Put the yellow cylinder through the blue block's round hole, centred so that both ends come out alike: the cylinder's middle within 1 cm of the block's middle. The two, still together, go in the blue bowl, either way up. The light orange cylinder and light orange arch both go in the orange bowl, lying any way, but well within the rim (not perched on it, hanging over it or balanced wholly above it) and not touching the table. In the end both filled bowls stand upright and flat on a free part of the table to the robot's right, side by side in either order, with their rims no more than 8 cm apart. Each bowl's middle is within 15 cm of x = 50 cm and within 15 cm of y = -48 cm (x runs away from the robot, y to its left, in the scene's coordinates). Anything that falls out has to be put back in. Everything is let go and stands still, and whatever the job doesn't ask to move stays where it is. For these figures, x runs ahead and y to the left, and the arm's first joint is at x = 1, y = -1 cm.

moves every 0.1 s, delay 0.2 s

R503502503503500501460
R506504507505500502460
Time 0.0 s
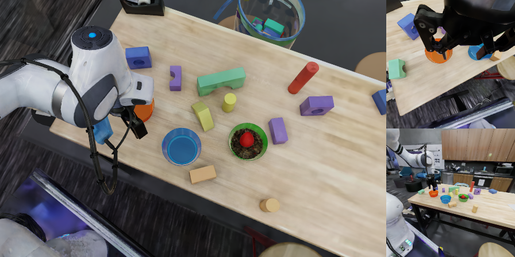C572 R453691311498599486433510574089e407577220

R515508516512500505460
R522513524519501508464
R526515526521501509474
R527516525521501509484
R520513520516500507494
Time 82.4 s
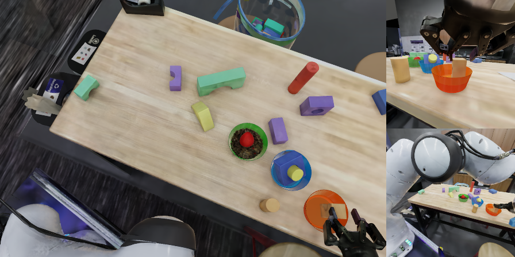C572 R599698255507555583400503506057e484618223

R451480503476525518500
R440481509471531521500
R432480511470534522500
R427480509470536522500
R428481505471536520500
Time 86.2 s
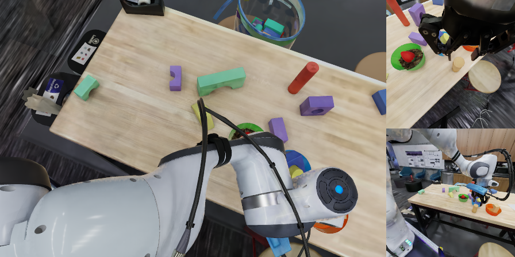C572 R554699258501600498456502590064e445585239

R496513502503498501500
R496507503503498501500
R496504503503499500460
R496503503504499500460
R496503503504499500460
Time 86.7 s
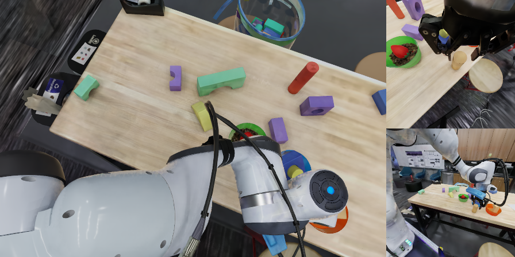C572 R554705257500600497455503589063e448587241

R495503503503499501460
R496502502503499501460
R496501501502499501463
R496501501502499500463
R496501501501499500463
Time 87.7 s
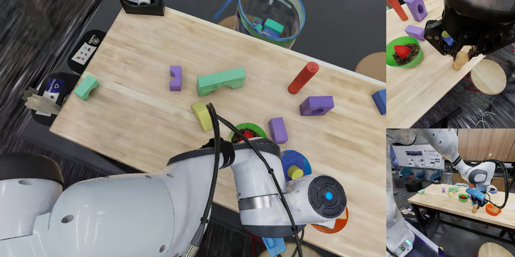C572 R554706258500600500454500589037e448587240

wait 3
R499494500
R500487500
R504468499500504501490
R509448499499506501490
R527432497499515500490
R545423493498523500490
R561430488497529500490
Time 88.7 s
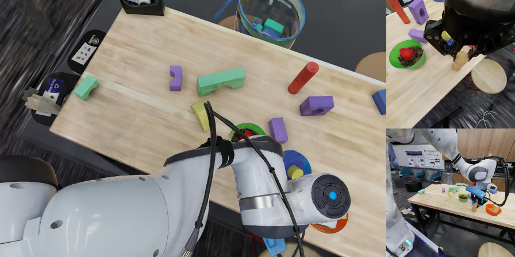C572 R554700259500600502456498590037e447586239

R572442486497532501490
R574461489496530501490
R573476492496527502490
R561498495495521502490
R550512497495516502490
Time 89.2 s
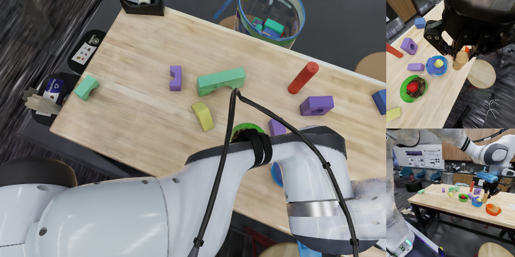C572 R571678256501600504488496599037e452589240

R534518498495510501490
R523516499496506501490
R515506500497504501490
R512497500497503500490
R511492499498503499490
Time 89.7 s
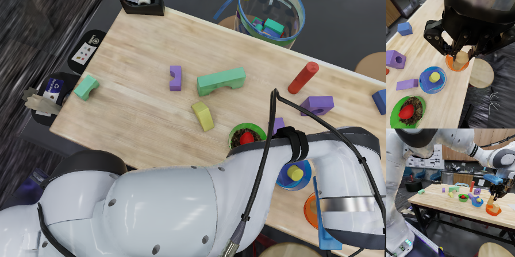C572 R583684256499600502503498600037e464599244

R509491499498502499490
R508492499498502500490
R508492499498502500490
R507493499
R506495499
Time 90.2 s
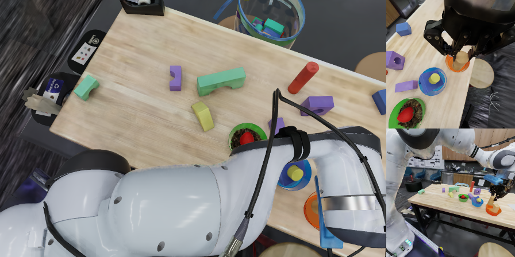C572 R584684256500600502504498600037e465600245

R504498499
R502500499
hold
hold
hold
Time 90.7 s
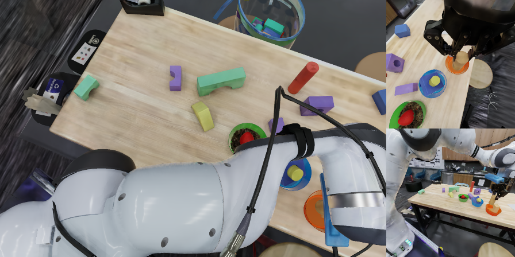C572 R586682256500600500505500600037e467601245

R498499499
R498499500
R498499500
R498499500
R498499500
R498499500
R498499500
R498499500
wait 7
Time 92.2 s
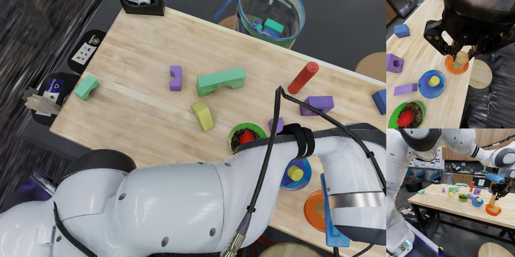C572 R586682255500600500505500600037e467601245

hold
hold
hold
hold
hold
R502507499
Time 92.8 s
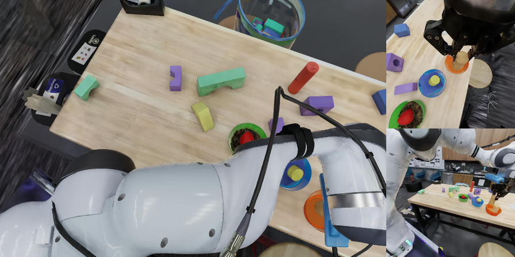C572 R586682255499600500505500600037e467601245

R504515497499500500490
R507527497
R511537496498500499490
R515544497
R517548497
R517543498
R516538498
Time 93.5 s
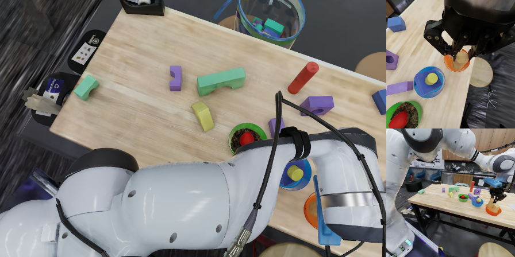C572 R585691255498600499505502600037e468603246

R514529498
R512523499
R511515500502500498490
R511510500502500498490
R511507500502500498490
